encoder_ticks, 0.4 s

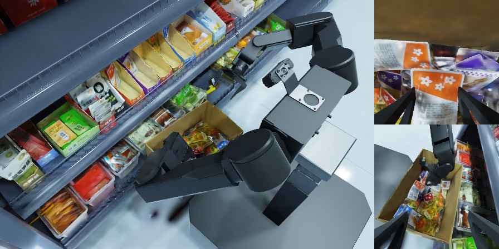R joints -57 58 76 -110 -38 43 10, 325 -116 552, 3 81 -58, 94 17 28, 83. L joints 44 -27 -90 80 -87 -46 61, 311 128 266, -34 -10 -94, 6 99 -13, 56. Camera -86 559 1455, 38 -42 -83, -74 -67 0
1399,2705,2913,797,1611,2538,2162,83,2543,1743,1026,2960,1063,1528,2740,56

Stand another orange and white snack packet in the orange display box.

1405,2703,2914,789,1614,2531,2159,84,2620,1711,1037,3116,1077,1395,2798,53
